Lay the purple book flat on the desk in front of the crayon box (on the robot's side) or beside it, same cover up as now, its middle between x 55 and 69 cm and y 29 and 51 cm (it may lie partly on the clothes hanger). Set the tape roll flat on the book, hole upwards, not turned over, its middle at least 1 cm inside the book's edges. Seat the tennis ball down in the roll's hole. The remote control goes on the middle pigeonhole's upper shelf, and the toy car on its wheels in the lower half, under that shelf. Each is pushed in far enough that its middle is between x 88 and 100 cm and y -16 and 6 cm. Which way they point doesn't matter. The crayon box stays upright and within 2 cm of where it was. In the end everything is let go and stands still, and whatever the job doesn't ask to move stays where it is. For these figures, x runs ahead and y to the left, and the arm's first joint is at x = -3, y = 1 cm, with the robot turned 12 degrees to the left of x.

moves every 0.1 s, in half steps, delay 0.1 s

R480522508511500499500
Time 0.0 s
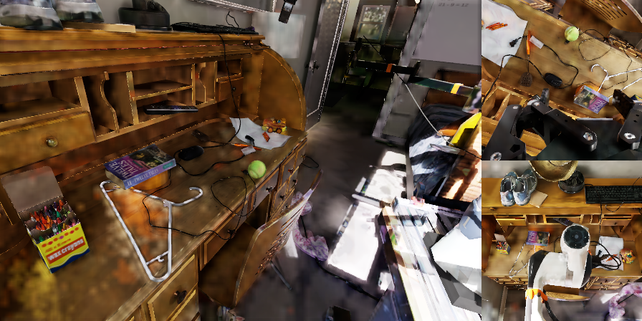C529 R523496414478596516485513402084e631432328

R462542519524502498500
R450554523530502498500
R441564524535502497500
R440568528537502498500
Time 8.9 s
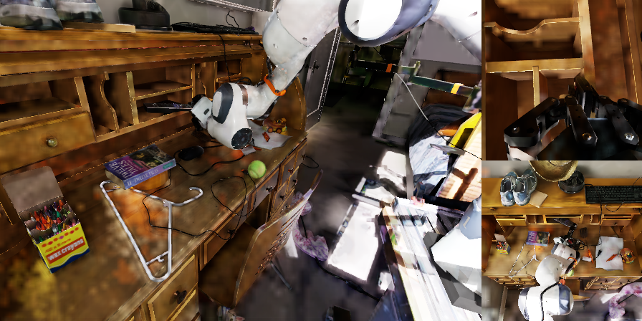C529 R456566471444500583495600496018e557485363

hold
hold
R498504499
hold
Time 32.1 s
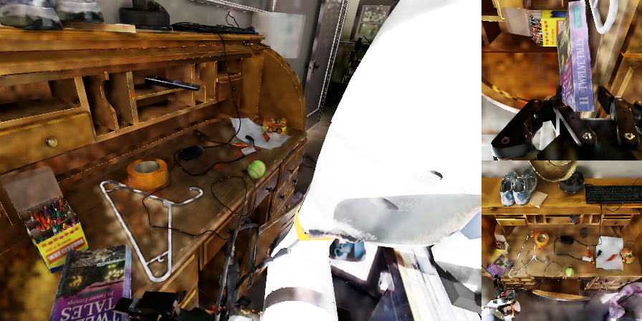C529 R456606302402504518504600499050e553487294

R501504503
hold
hold
hold
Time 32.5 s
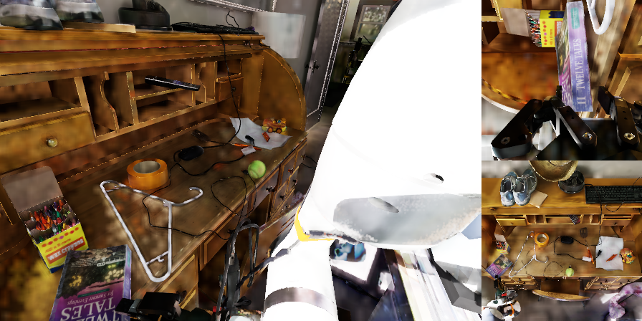C529 R457606303402504518504600499050e553487293

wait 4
R529498495
R559494489
R588492484
R575484484
R575442498493504502500
R573400515487512502500
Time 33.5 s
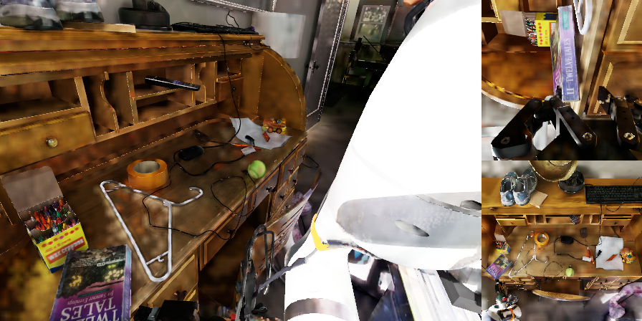C529 R465609301402506519506600499050e555486291

R558372539477520500500
R545358554471526498500
R528376567463530496500
R516398575461532495500
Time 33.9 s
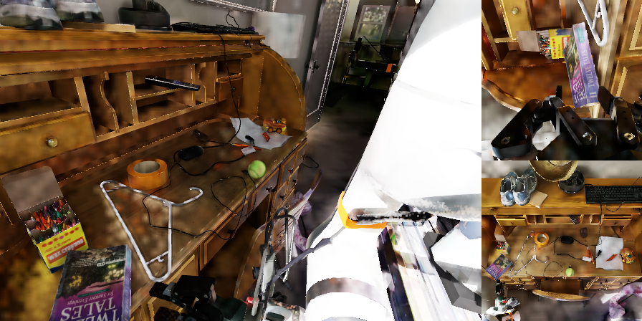C529 R470596306404508528504599487050e560474294

R508420581460534494500
R502440581460534494500
R498452578460534494500
R495460575460532494500
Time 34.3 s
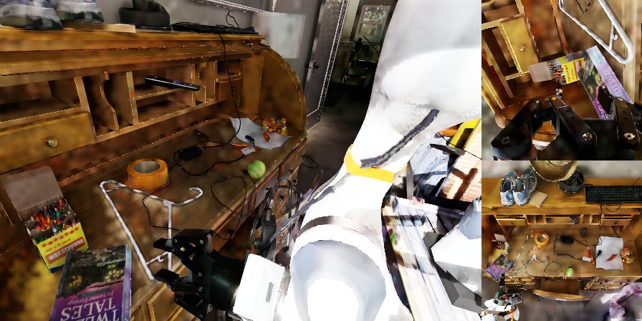C529 R469586318411517543502594466050e565462303

R488464572461532495500
R481466572461532495500
R479470573461532495500
R476472574461532495500
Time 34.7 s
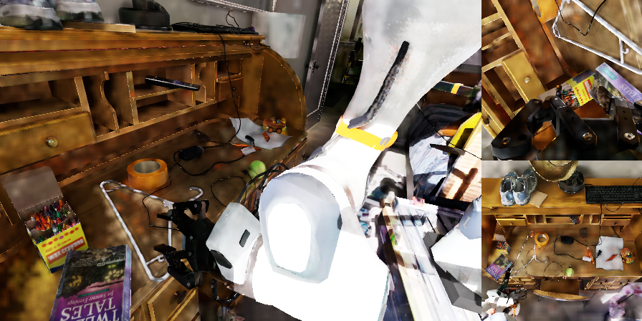C529 R466582329420530553497585447050e568456311

R474476576461532495500
R473478579460532494500
R470482581460530494500
R469484584461530495500
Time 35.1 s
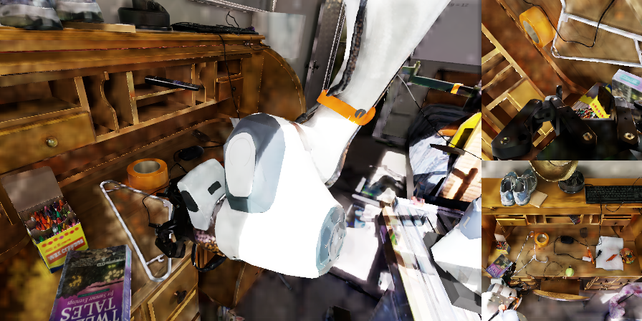C529 R462580341431544558487572431050e569454318

R466488586462528493500
R464492585463526491500
R460498586461524491500
R455506588461522491500
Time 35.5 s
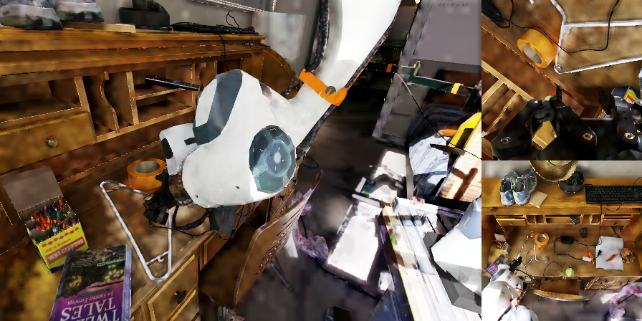C529 R457578353442558557476554420050e568454326

R465512564475514493500
R463520563475512493500
R463526563471512492500
R467524552477510492500
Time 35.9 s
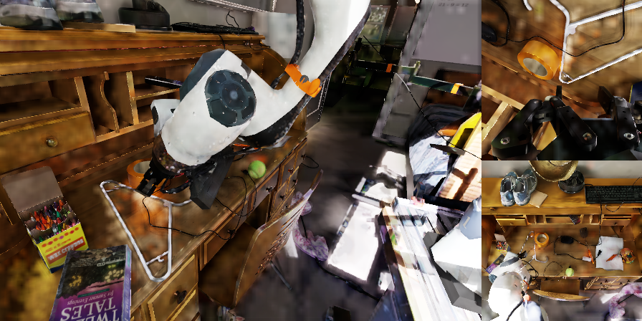C529 R451578364450570551467539414050e566456333

R463524565475510493500
R459528568471510492500
R463526557475508493500
R459528562475508493500
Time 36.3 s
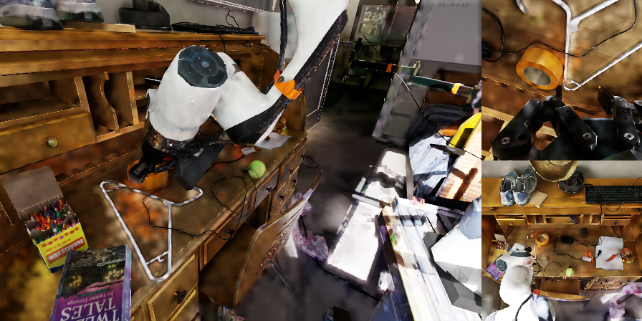C529 R446579373455578544460526412050e564460340

R458532566470508494500
R462532555475506493500
R458538562475506493500
R458544560475508491500
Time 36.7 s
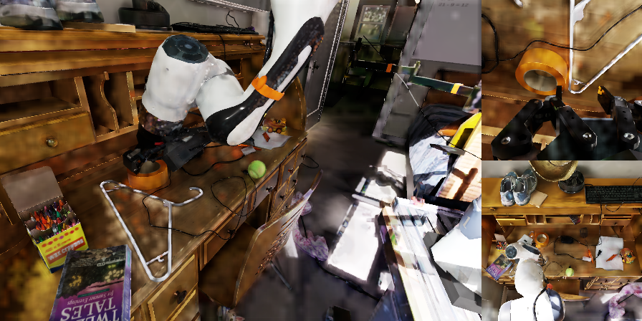C529 R440581383458584534454513412050e562466350

R460546554478508490500
R469540540484504492500
R473540529488502492500
R480540523493500491500
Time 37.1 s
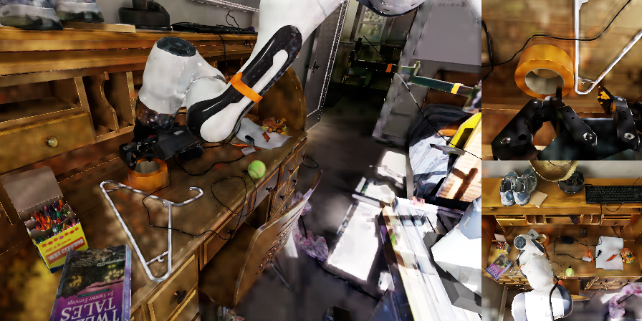C529 R435585390460588527450504414050e561474359

R481536517494498492500
R487534514494498492500
R491530514494498492500
R494528513497498490500
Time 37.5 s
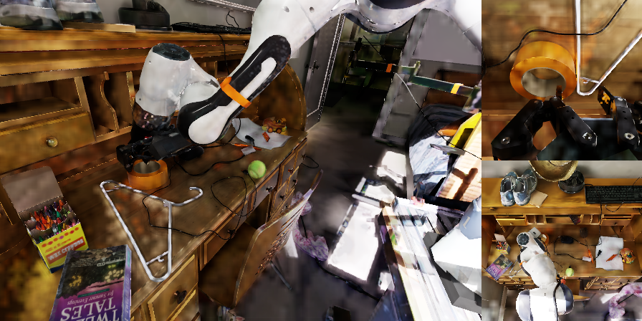C529 R431589394460589524448500414050e559481362

R495526513497498490500
R496524511497498490500
R497524509497496490500
R500520506499496491500
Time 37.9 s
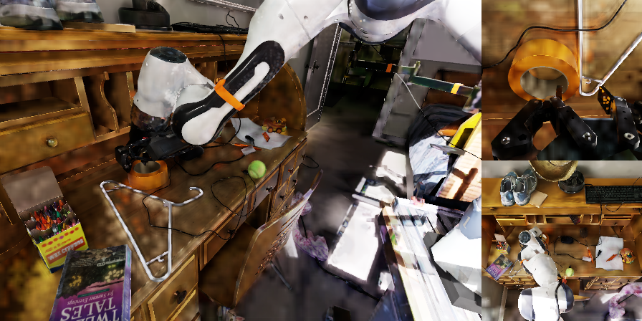C529 R429591395461589523447498415050e558484364

R505518504499496491500
R508514501499496491500
R510512497499496491500
R511512498499496491500
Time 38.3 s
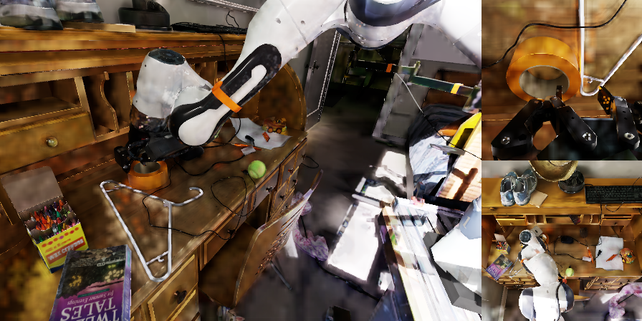C529 R428592396461589522447498415050e557486364

R511512498499496491500
R509510499501496492500
R506506500
R503502499
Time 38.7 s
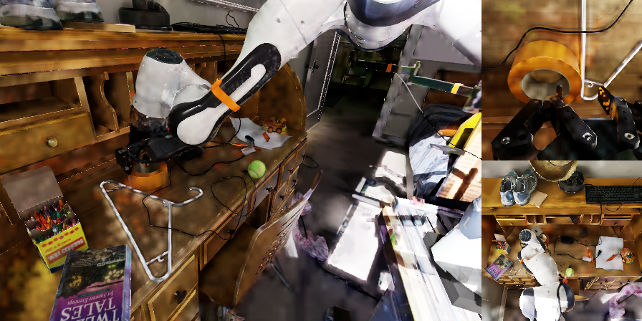C529 R429593396463591521448499415050e557487365

hold
hold
hold
hold
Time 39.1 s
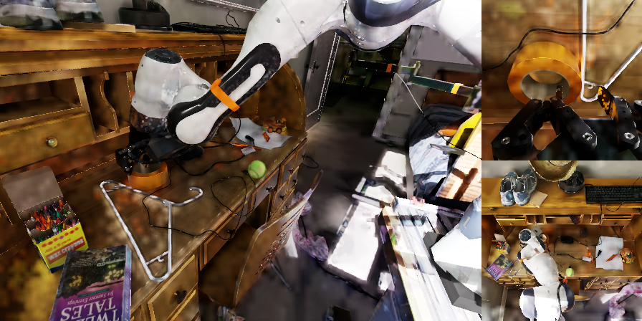C529 R430594396464591521449500414050e557488365

R494516506
R488532511
R480546514
R473556516
R472552514
R471546511
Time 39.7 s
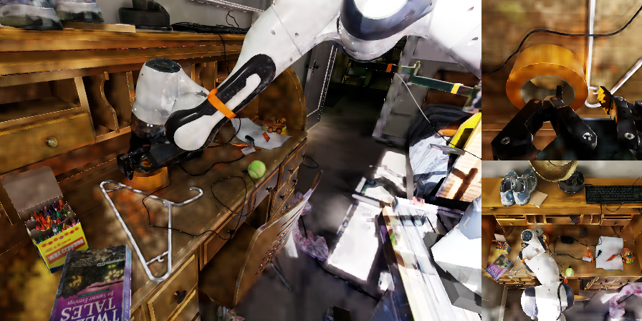C529 R429598398465591521448500414050e556492366

R472534507
R475522504
R480512502
R485504499
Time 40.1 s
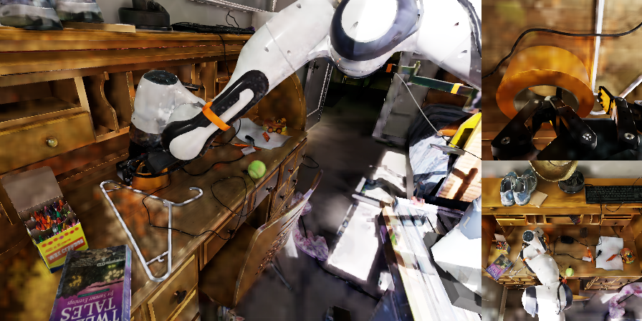C529 R426605400465591521448500414050e554500366

R490500499
R492498497
R493498495
R495498496
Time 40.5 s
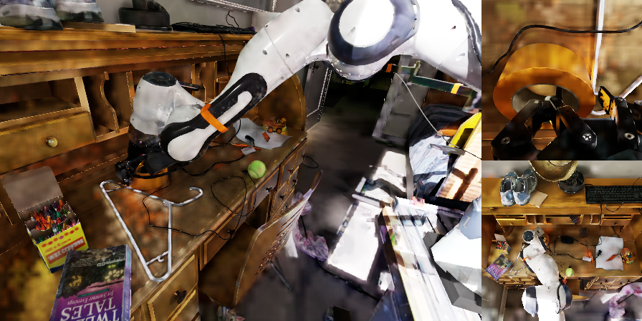C529 R425606400464591521448500414050e553501366

R495500496502500501460
R498500499500500500460
R499500502500500500460
R501500503500500500462
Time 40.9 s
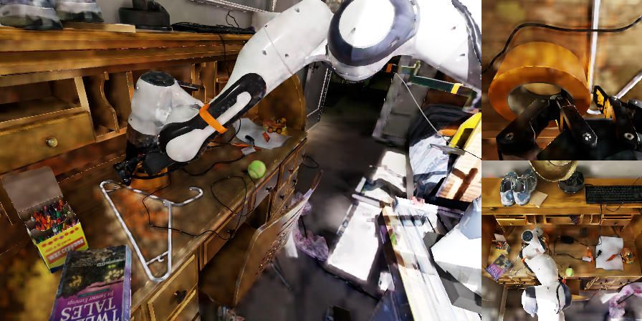C529 R424605399464591521449500414034e553501365

R501500503500500500472
R502502501500500500476
R502502501500500500476
R502502501500500500476
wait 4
R510456495
R518410491
R518412489
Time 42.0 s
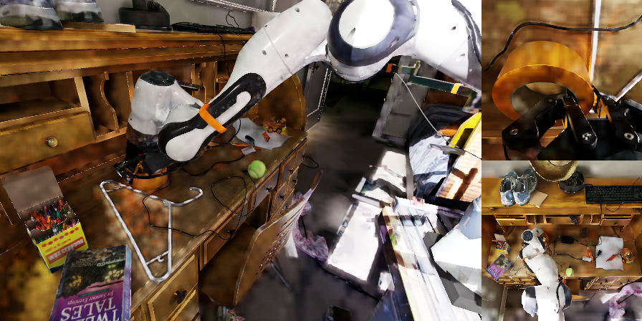C529 R424605399464591521449500414024e553502365

R520422490e520418496
R523448489e516436495
R523468489
R520478492
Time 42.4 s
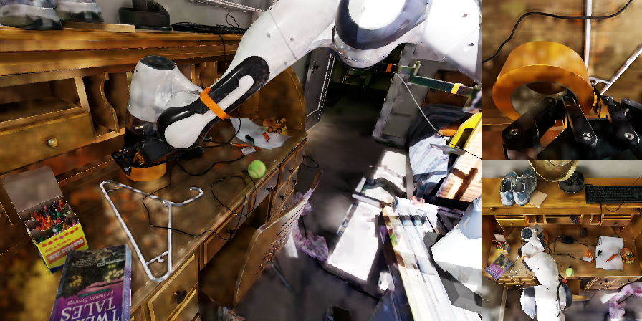C529 R424597399463591521448499414024e555495365

R517480493
R513480494
R510484495
R508490496
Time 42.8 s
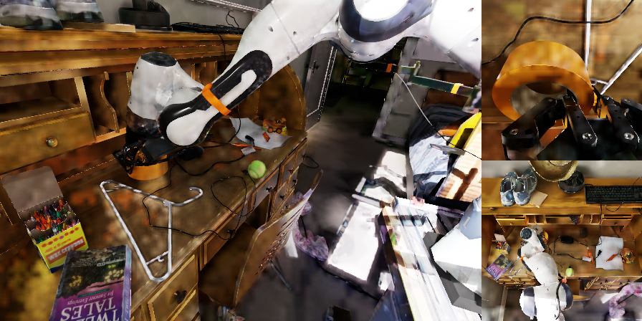C529 R426595399464591521449500414024e555492365

R503498499
hold
R497506501
R496504501
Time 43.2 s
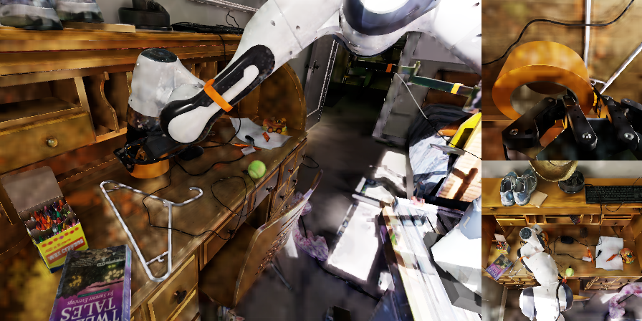C529 R427594398465591521449500414024e556490364

R496502501
R493502502
R493502502
R493502502
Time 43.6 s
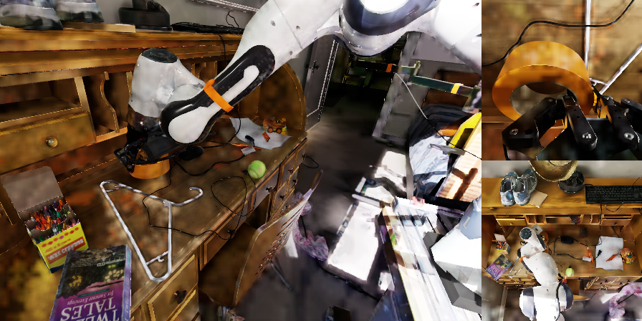C529 R427594398465591521448500414024e556490365

R494502500
R494502500
R494502500
R494502500
R494502500
R494502500
R494502500
R494500500
R496500499
hold
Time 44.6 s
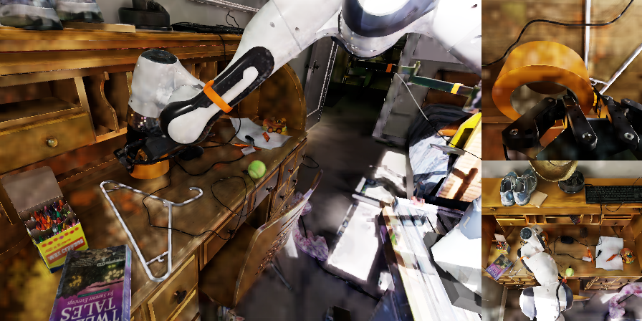C529 R427594398464591521448500414024e556491365

hold
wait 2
R509496474502496501490
R517492445502492501490
R529490417500490500490
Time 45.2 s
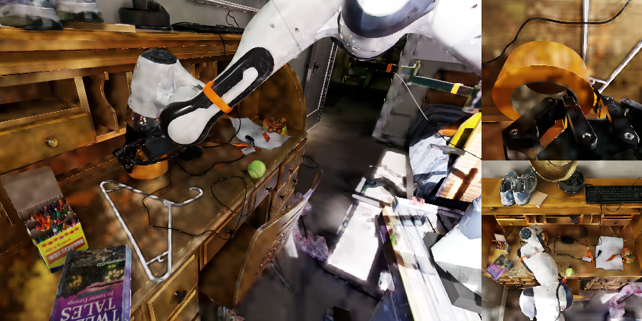C529 R426594398464591521449499414024e556491365

R534488427499494497490
R544482427499494496490
R551476425501492496490
R557474416501492496490
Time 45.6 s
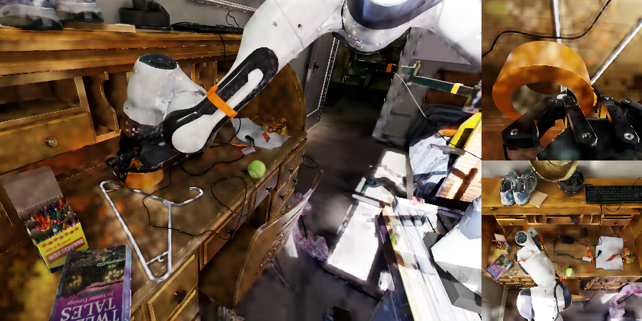C529 R426595387461590518453498412024e555488363

R555478434502494494490
R557478433502494494490
R558476429503494497490
R560476419503492497490
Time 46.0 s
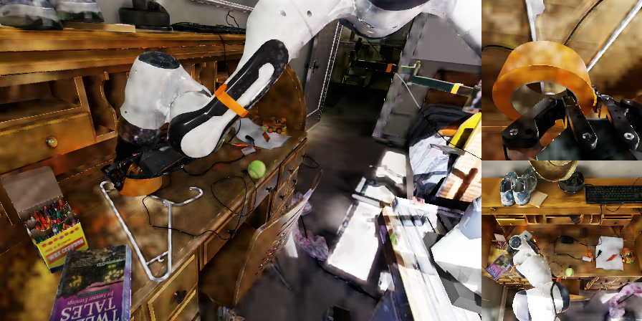C529 R429593374460590516458497409024e557481359

R554480441503496497490
R557478439504496495490
R557478439504494495490
R560476430503494497490
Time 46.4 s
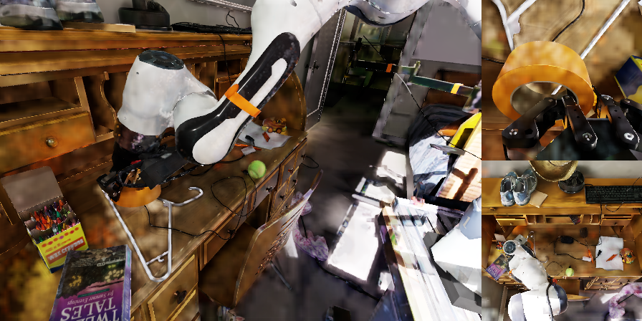C529 R432592363459590514462497407024e558477356

R554478449503496497490e521442458
R553478444505496498490e520442454
R553478440505496498490
R555476428503494497490
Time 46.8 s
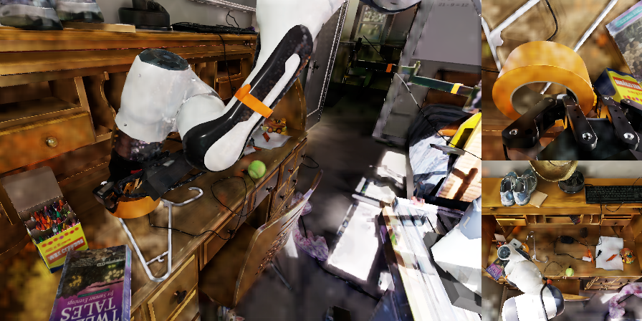C529 R435590352459590512467497406024e558472352

R550478447
R545480448505496498490
R543480443504496499490
R543482432504494499490
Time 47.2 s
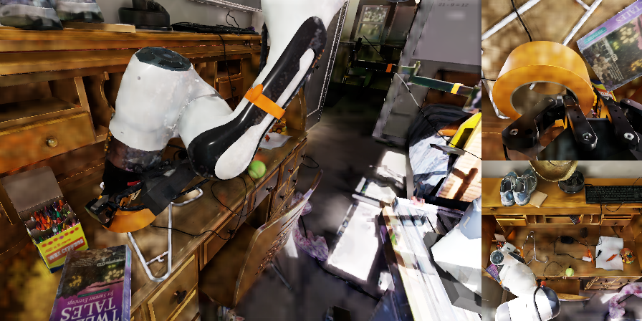C529 R439589339459591510472497404024e559468347

R539484450
R533484448503498497490
R525486445504498499490
R523488434504496499490
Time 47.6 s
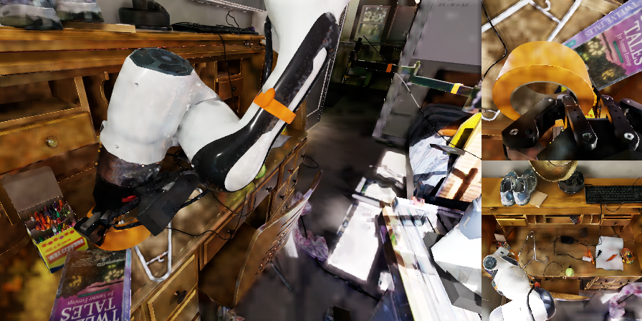C529 R440588327458590507476497403024e559467342

R523490453
R513492450505498498490
R505496449
R497498446505500498490
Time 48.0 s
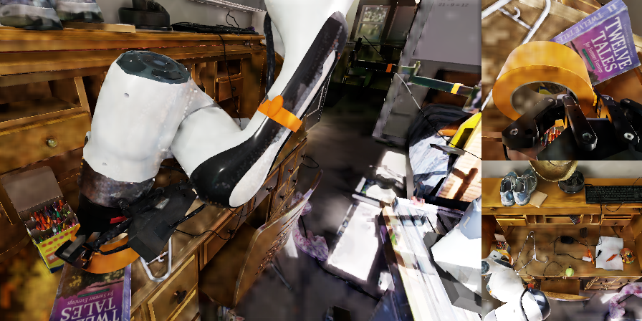C529 R440588315457590505479496402024e558467338

R495500458505500498490
R491514470505500498490e490510463
R491526482505502498490e486516468
R493534489505504498490
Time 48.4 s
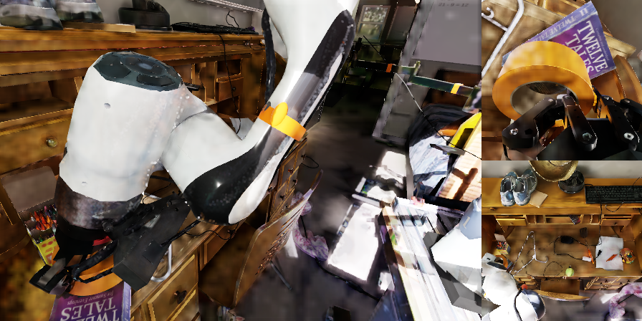C529 R440589306457590505482497402024e557468334

R493532489
R493526491
R492516497
R494514504
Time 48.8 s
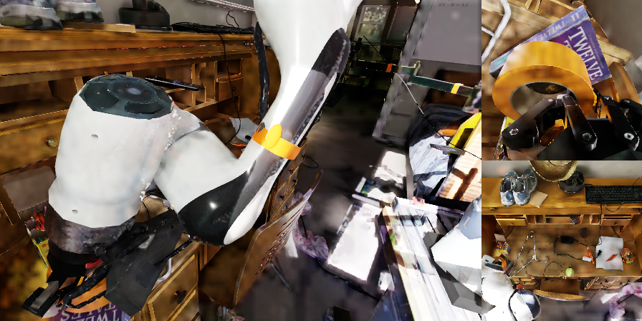C529 R439593302458590505482497402024e554471330

R496514511
R497518514
R499514515
R500514513
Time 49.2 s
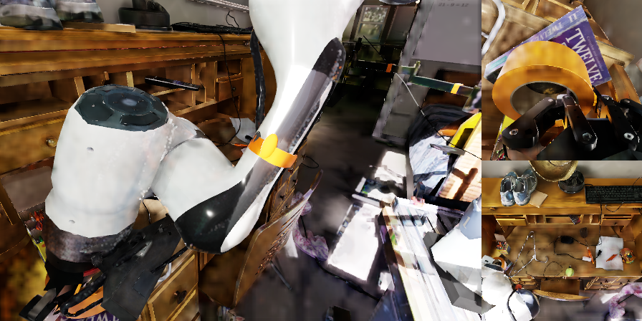C529 R438596302458591506482498402024e553472330

R499512510
R499506510
R499504510
R499500510
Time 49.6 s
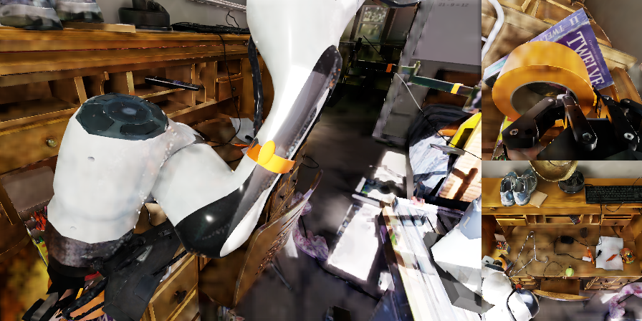C529 R439597302459591506481498402024e553473329

R499498510
R499498510502500501520
R501498511502500501520
R501500511502500501520
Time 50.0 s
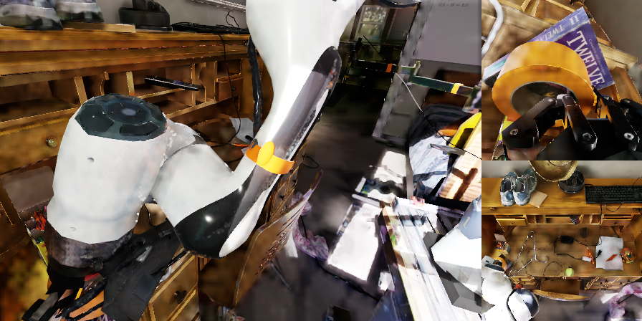C529 R438597302458591506481498402028e553474329

R504502508502500501513
R507502505
R506502500
R507502498
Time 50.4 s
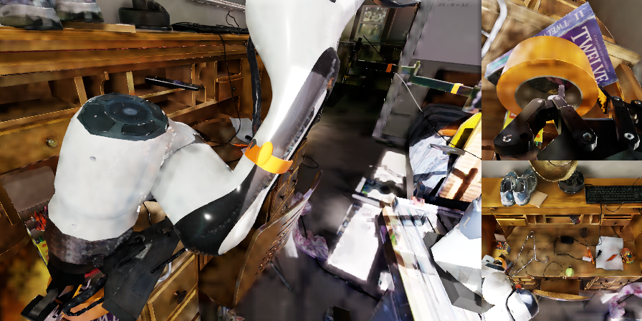C529 R437597303457590507482498402044e552474329

R506502500
R508502503
R508502503
R506500502
R504498499
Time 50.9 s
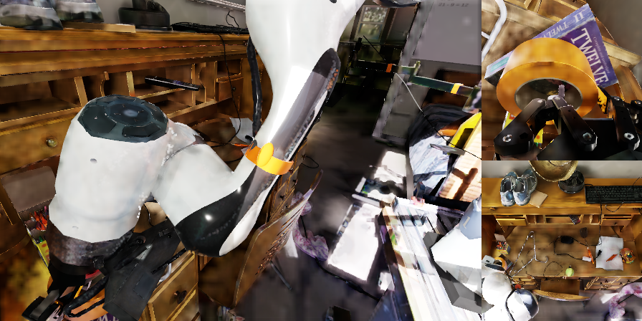C529 R438598303458590507481499402044e552474329

R503498499
hold
hold
R502496501
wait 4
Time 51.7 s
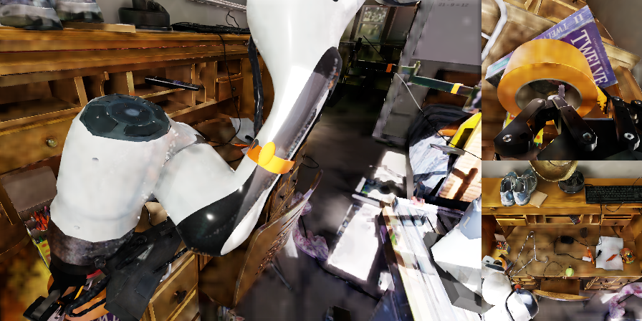C529 R438597303458590507481499402044e553473329

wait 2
R521460501
R540418499
R552408522
R560414546
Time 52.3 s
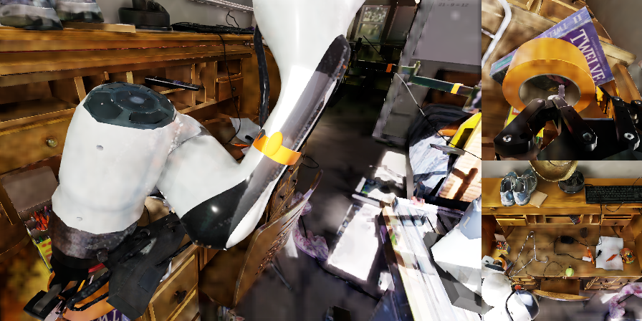C529 R440592303457590506482498402044e555469329

R563432568
R552462552
R547476552498500495500
R547482554498500495500
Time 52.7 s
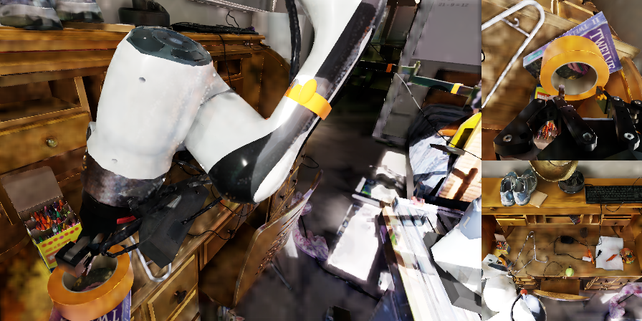C529 R447582313457590508480499402044e563459333

R548482563498500495500
R536484548
R541486552498500495506
R545488554496500494506
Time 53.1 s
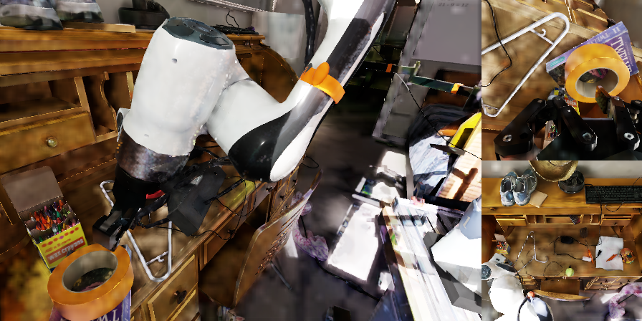C529 R453580322459591509478499402045e568455337

R552490563496502494505
R541492548
R542492549498502495500
R546494550496502494500
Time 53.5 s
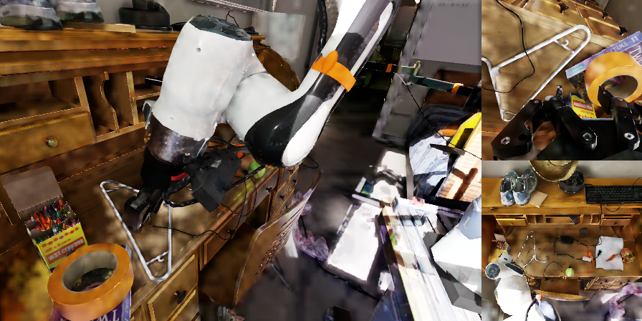C529 R460580332461592509476499403050e573452341

R552494558496504494500
R539494547496502494500
R540494550498502495508
R541492552496504494508e531482509
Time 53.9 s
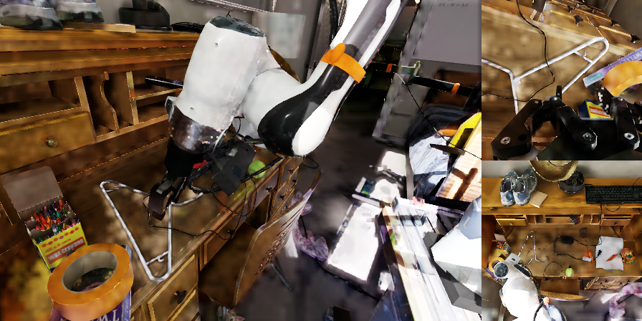C529 R467580341465593509472499404051e577449344

R549494561496504494506
R537492547
R538492549497502497500
R541492552497504497500
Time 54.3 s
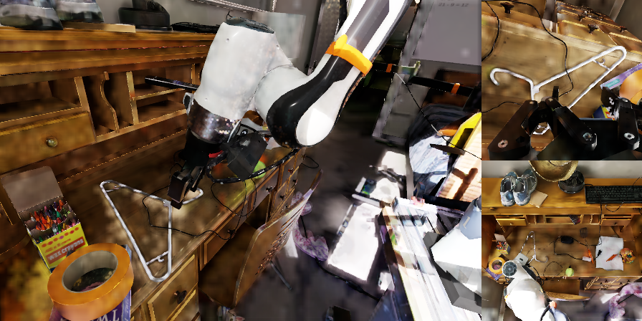C529 R474581350468594509469499405059e581447346

R546492563496504494500
R534492548
R537492551497502497507
R540494554498504495507
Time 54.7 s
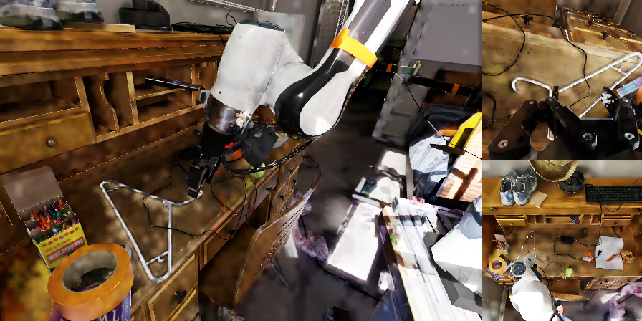C529 R481581360471595509466498406059e585445348

R546494563498504495506
R534492548
R535492550498502495500
R539492554496504492500
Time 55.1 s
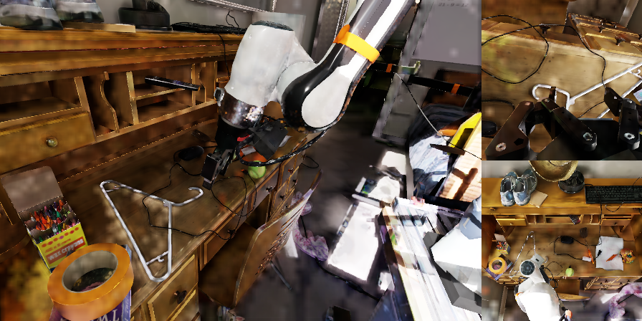C529 R489582369473596509462498407066e589444351

R545492564496504492500
R535492552498502493500
R537492553498502493508
R540492554496504492508
